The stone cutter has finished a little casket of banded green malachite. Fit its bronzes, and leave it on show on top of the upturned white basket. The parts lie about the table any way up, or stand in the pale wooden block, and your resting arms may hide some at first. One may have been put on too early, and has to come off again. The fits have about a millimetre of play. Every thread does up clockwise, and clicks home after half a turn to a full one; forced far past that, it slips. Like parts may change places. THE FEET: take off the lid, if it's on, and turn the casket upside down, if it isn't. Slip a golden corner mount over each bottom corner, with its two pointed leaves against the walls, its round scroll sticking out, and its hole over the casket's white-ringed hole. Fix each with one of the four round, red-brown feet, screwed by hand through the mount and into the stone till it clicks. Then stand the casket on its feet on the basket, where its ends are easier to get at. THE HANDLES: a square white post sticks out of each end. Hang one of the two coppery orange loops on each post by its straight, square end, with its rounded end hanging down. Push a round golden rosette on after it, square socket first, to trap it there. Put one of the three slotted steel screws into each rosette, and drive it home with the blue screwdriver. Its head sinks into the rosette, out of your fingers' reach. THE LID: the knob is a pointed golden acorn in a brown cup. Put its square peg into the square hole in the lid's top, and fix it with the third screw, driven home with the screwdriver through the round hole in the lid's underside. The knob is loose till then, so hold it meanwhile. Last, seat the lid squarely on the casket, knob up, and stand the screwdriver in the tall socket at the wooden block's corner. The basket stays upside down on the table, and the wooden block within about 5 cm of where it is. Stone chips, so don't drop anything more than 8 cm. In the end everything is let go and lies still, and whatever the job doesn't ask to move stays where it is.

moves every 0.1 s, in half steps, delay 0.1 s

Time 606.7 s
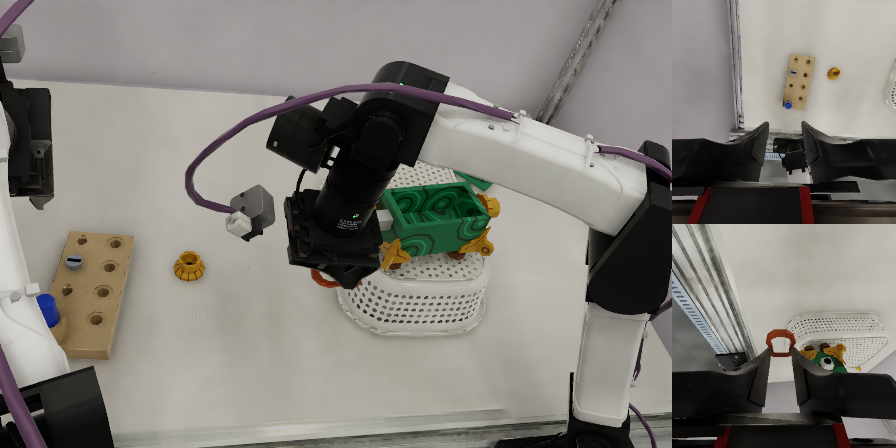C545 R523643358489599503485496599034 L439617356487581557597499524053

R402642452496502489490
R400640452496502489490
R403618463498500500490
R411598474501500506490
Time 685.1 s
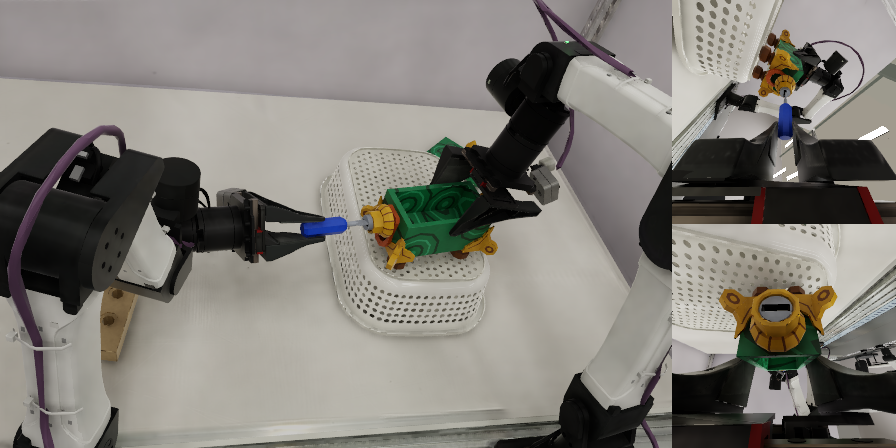C545 R566642396475596489532497405075 L522639381595504532485417553022

L503510505
L503510505
L503510505
L501510504
L501508504
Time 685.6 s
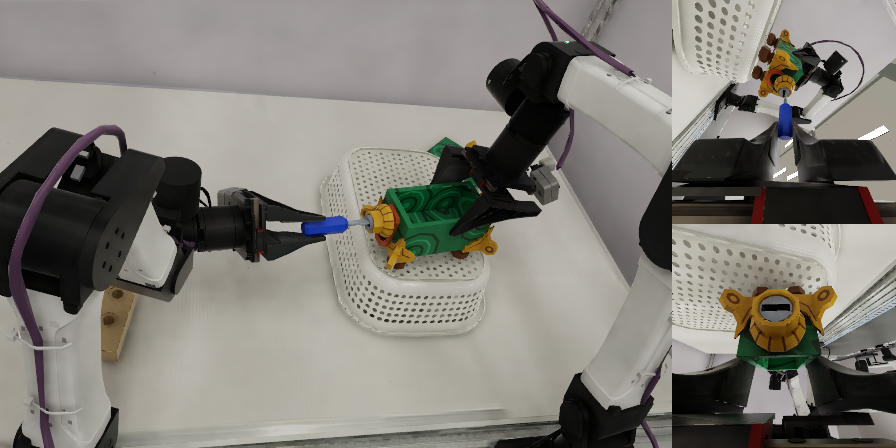C545 R566642396475596489532497405075 L522639381595504532485417554022

L502504502
hold
hold
hold
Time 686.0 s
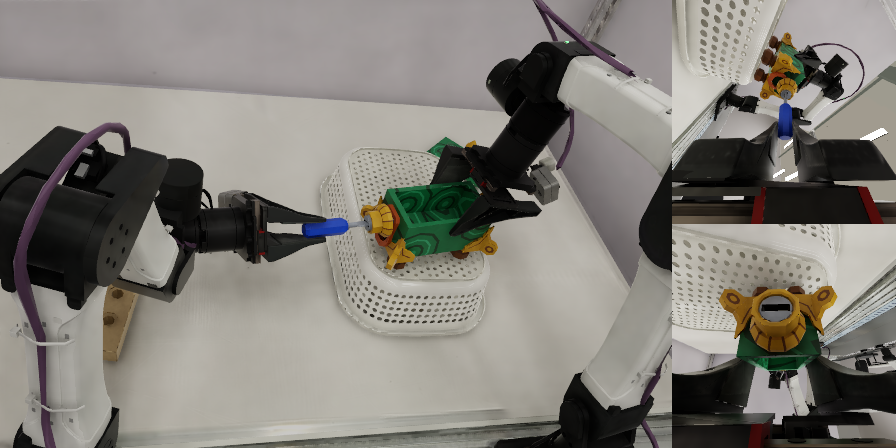C545 R566642396475596489532497405075 L522640382595504532485417554022

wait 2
L500496500
L502498498504500501490
L504500499506500503490
L504502499521500507490
L502504498538502514490
L500504500557502521490
L500506500571502527490
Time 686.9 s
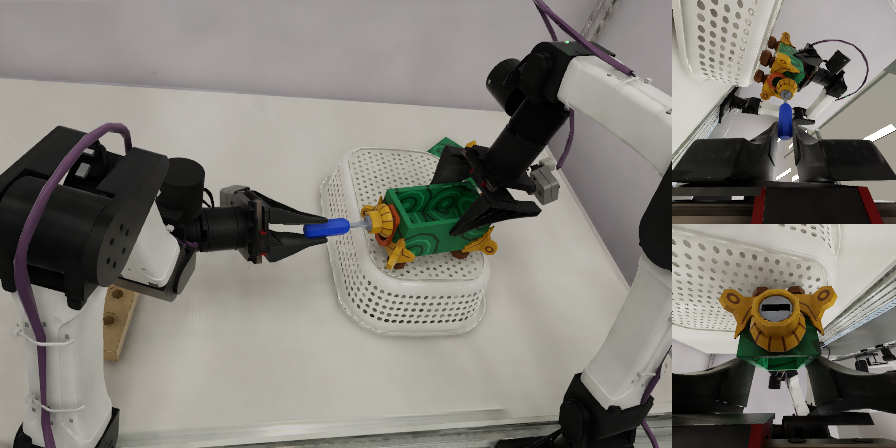C545 R566642396475596489532497405075 L523640382595504532487413547022

L500506500574502530490
L498502500576500530490
L498500502576500530490
L498500502578500530490
